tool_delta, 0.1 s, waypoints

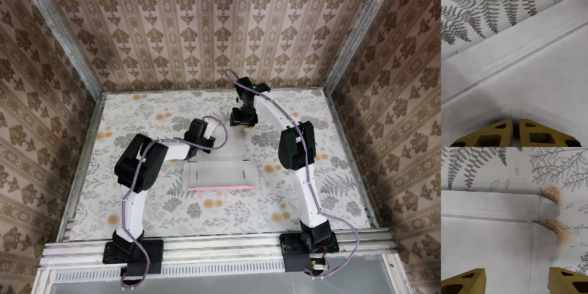R 94 859 631, -18 97 14, 98 17 7, 40. L -39 920 597, 33 71 62, 88 0 -47, 0. Camera 935, 1 86 52, 100 -1 0

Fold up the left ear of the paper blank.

R515525524510505500499 L472498508500491500500
